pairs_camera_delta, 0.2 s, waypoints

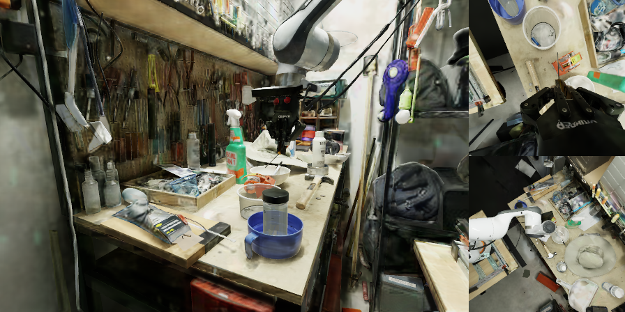R 143 -18 703, -10 99 9, -70 -13 70, 10. Camera 260, -2 -98 -19

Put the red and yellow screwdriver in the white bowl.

position x=+11 y=-12 z=+90 rotation rx=-2.2 ry=-4.9 rz=-0.2 grip=-10
